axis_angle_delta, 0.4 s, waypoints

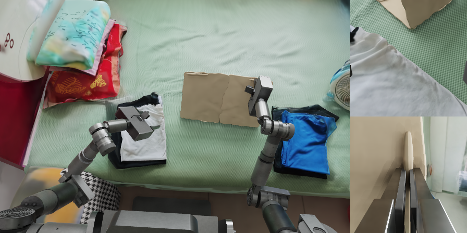R 678 -362 261, 91 -8 -40, 39 -10 91, 3. L 500 98 180, 47 -53 -70, -75 -66 0, 80. Camera 42 -40 1194, 43 3 -90, 6 -100 -1

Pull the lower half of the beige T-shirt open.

right position: -2.1 0.0 0.3; rotation: -0.14 -0.99 0.01 4.1; gripper: 0.0
left position: 0.0 0.0 0.0
